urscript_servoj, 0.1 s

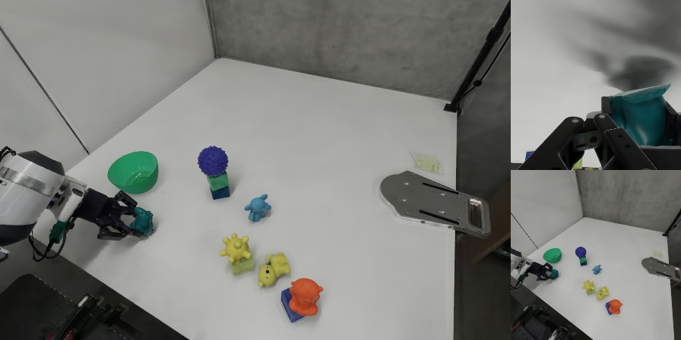R joints 65 49 -25 -126 -43 152 153, 417 184 34, 29 -57 -77, 90 44 1, 47. Camera 225 -302 661, 60 34 -73, 44 -90 -5
servoj([1.1365, 0.8608, -0.4288, -2.2061, -0.7471, 2.6456, 2.6685])
rq_move(118)

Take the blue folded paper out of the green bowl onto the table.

servoj([1.1371, 0.8610, -0.4304, -2.2064, -0.7467, 2.6483, 2.6676])
rq_move(10)
